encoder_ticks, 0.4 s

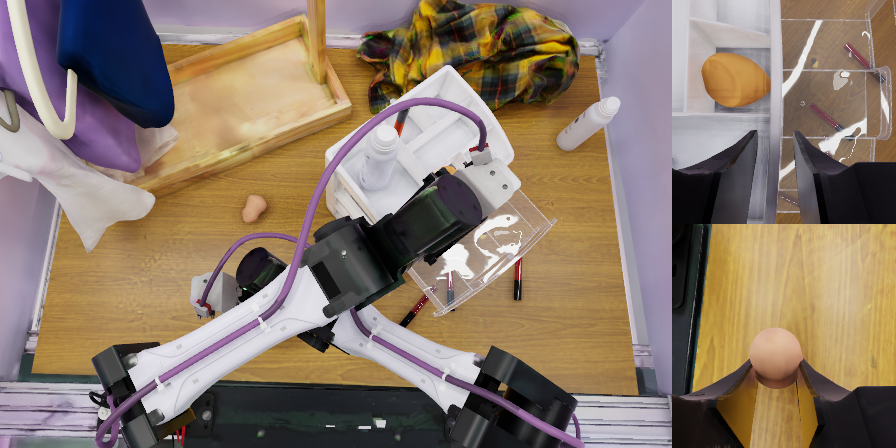R joints 61 111 73 -5 -31 -17, 164 157 69, -16 79 -60, 99 9 -13, 29. L joints -58 117 118 -39 -6 -4, 309 -154 231, 50 -60 -62, -77 -64 -1, 30. Camera 146 -4 826, 24 0 -97, 2 -100 1
2742,3316,2873,1990,1698,1850,29,1389,3378,3389,1603,1976,1997,30

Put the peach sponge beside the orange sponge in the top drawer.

2775,3055,2732,1592,1805,1858,14,1389,3378,3389,1603,1976,1997,30
